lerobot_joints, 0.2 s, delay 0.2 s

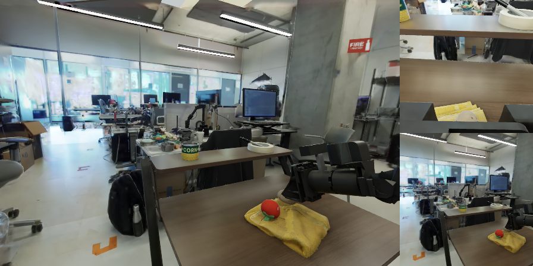R joints -1 164 123 20 -6 -2, 707 11 64, 93 10 -36, 10 -99 -1, 26. Camera 361 471 342, 90 -40 -18, -40 -92 3
{"j1.pos": -0.5, "j2.pos": 163.7, "j3.pos": 122.6, "j4.pos": 19.5, "j5.pos": -6.2, "j6.pos": -2.0, "grip.pos": 35}

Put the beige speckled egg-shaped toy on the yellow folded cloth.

{"j1.pos": 0.0, "j2.pos": 165.9, "j3.pos": 123.7, "j4.pos": 21.6, "j5.pos": -6.8, "j6.pos": -2.0, "grip.pos": 29}
